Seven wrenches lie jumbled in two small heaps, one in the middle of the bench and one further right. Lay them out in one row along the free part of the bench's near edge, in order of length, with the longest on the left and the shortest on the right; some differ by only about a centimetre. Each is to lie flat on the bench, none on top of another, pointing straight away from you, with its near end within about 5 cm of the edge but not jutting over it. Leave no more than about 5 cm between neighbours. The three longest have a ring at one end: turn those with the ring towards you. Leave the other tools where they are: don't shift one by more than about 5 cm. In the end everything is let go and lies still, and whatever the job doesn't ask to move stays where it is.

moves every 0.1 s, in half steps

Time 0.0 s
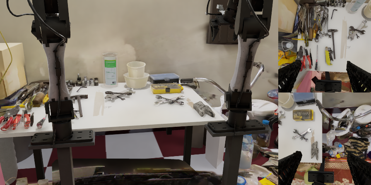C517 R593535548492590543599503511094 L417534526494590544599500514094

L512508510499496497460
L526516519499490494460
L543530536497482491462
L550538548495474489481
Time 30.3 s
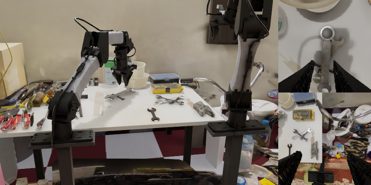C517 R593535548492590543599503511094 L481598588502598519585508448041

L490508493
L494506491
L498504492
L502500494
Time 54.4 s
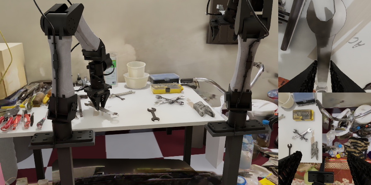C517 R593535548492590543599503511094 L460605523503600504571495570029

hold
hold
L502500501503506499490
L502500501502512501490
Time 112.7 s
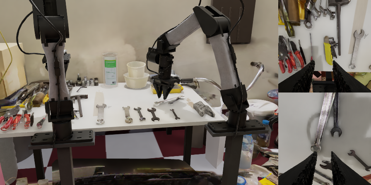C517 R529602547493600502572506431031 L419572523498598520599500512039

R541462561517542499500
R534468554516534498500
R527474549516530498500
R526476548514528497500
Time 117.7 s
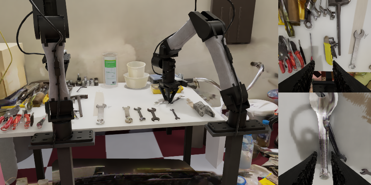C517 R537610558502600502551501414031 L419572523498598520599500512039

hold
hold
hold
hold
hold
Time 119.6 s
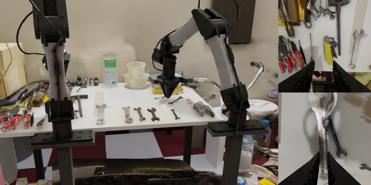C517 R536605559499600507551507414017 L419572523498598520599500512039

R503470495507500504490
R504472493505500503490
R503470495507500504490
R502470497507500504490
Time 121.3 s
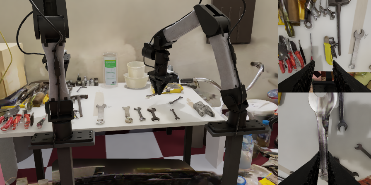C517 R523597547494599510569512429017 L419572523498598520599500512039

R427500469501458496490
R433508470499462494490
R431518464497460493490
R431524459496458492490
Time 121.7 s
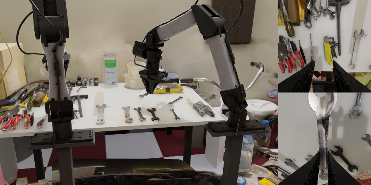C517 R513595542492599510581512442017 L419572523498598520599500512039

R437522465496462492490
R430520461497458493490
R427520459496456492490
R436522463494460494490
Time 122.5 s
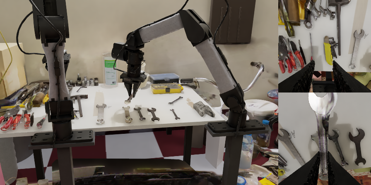C517 R493594530492599507596510476017 L419572523498598520599500512040

R429524448493456493490
R436526455492460494490
R435534450490458493490
R439540448489458491490
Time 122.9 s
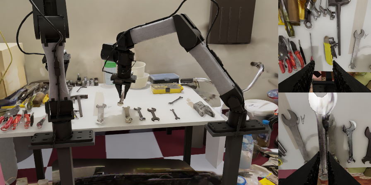C517 R483594524492600505599509493017 L419572523498598520599500512040

R442542450491460492490
R461556457489468491490
R482566469489478488490
R490570482489486488490
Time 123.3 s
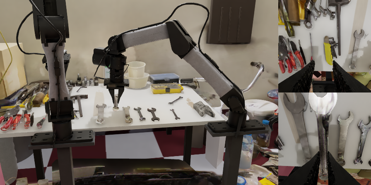C517 R477598520494600502600506505017 L419572523498598520599500512040

R490566486491488489490
R487558487491490492490
R487544487493490496490
R487542487493492496490
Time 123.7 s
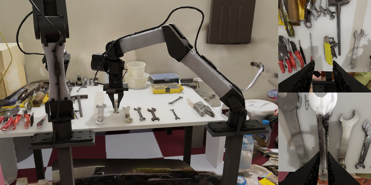C517 R477603519497600501600502506017 L419572523498598520599500512040

R488544485492492494490
R488550485493492493490
R491554485491492492490
R494552484491492492490
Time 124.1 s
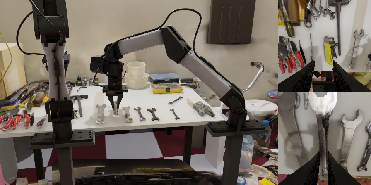C517 R477605520499600500600501506017 L419572523498598520599500512040

R494544484493492493490
R493536486493492496490
R493532486493492496490
R491532485493492496490
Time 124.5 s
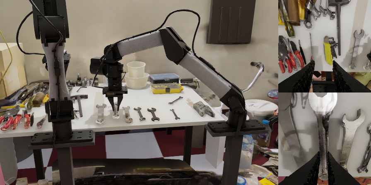C517 R477606520500600500600500507017 L419572523498598520599500512040

R491532485493492496490
R493534486493492496490
R498532484493494496490
R501520488495496497490
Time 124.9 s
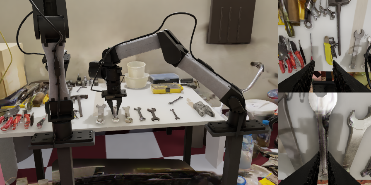C517 R476610518502600498600498509017 L419572523498598520599500512040

R499506494
hold
hold
hold
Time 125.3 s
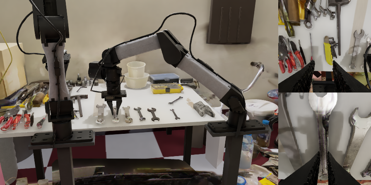C517 R476610518502600497599499510017 L419572523498598520599500512040

R499502502500500500519
R499502502500500500519
R500502500500500500514
hold
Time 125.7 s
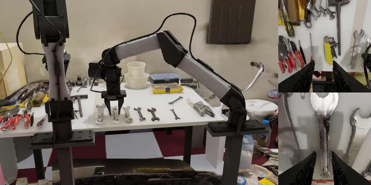C517 R476610518501600497599499510034 L419572523498598520599500512040

R500488500502500504500
R500472500503500507500
R503444502505502511489
R507414504506502516489
R530408520508510517494
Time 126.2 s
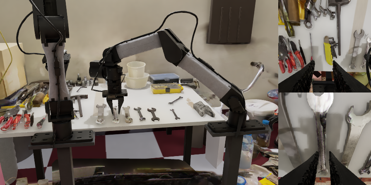C517 R478607517501600497599499510024 L419572523498598520599500512040

R547408538510518518500
R538428540508518517500
R543450555509524515500
R550468562510528514500
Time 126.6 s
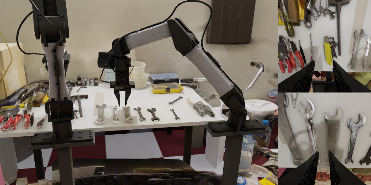C517 R486600520499600498600501505024 L419572523498598520599500512040

R556474556508528513500
R556466564512530515500
R554460567514532519500
R560462569515532517500
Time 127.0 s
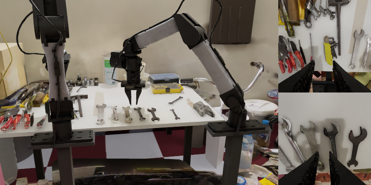C517 R497601526499600498600500493024 L419572523498598520599500512040

R566466570516532515500
R568468571514532514500
R569470570516532513500
R571470571516534513500
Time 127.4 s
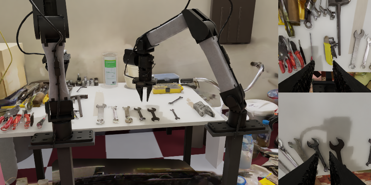C517 R509600533498600499598502479024 L419572523498598520599500512040

R572472569517534511500
R575472568517532511500
R575474568518532509500
R577474568518532509500
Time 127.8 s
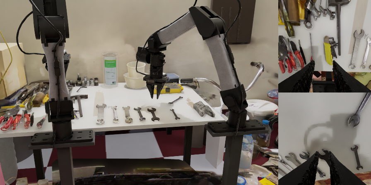C517 R521600541496600501594504465024 L419572523498598520599500512040

R578474566518530509500
R580474567519530508500
R580476565517530507500
R573476560517526507500
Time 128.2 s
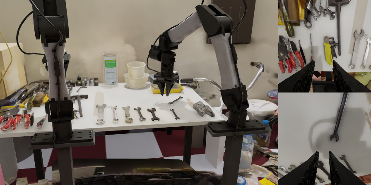C517 R533599549495600503587506451024 L419572523498598520599500512040

R555478548516520505500
R544486539514514504500
R537492534513512502500
R538496533512512501500
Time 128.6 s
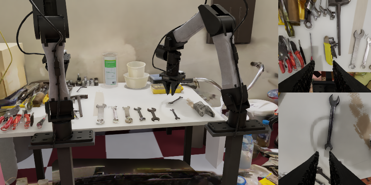C517 R539600553495600504583506445024 L419572523498598520599500512040

R537498531512512501500
R533500526510510499500
R527506520507506500500
R522510517506504499500
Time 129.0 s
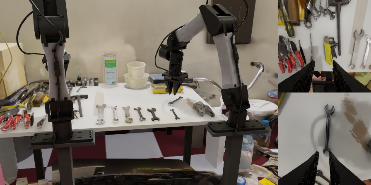C517 R542600555495600505582507443024 L419572523498598520599500512040

R519516515504504498500
R518522512502504497500
R518524512502504497500
R517516514504504498500
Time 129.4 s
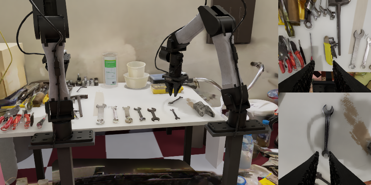C517 R542602555496600503582505443024 L419572523498598520599500512040

R514510514506504499500
R514506514506504499500
R516506513506504499500
R514506512506504499500
R513504513506504499500
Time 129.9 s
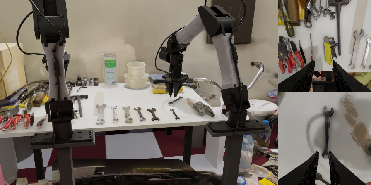C517 R543603556496600503581505442024 L419572523498598520599500512040

R512504510506504499500
R510502507
R507500504
R505496503
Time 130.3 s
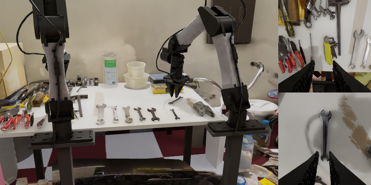C517 R544604556496600504581505441024 L419572523498598520599500512040

R502494504
R502494501
R500494500
R500494500
R500494500
R500494500
R500494500
R500494500
R500494500
R499494502
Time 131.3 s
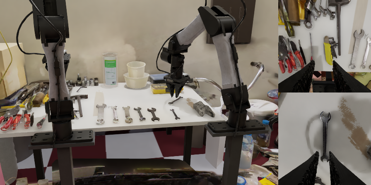C517 R544604557497600505581506441024 L419572523498598520599500512040

R499496502
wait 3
R500508500498500499500
R502518501495500497500
R502518501
R502524501493500496500
R500530500493500496500
R500536500492500494500
R500540500490500493500
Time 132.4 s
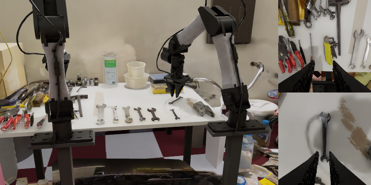C517 R545604557497600504581505441024 L419572523498598520599500512040

R500544500490500493500
R499542502490500493500
R497532505493500496500
R496526507495500497500
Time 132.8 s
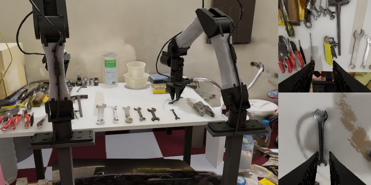C517 R545608556499600501581501441024 L419572523498598520599500512040

R494520508
R494518508
R494518508
R496516507
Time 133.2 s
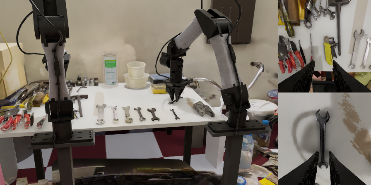C517 R545609556500600500581500441024 L419572523498598520599500512040

R498510503
R499504502
hold
hold
hold
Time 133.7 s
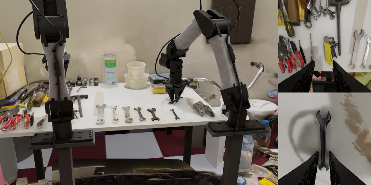C517 R545610557500600500581500441024 L419572523498598520599500512040

R500500500500500500481
R499500502500500500481
R501500498498500499493
hold
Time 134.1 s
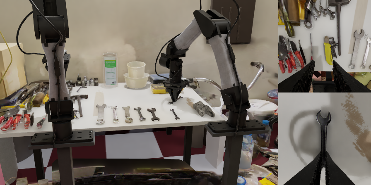C517 R545610557500600500581500441009 L419572523498598520599500512040

hold
R502500497
R502492497502500501491
R502482497503500502491
R502466497507500504492
R501450498512500508492
R501442498513500509492
R502438497514500507492
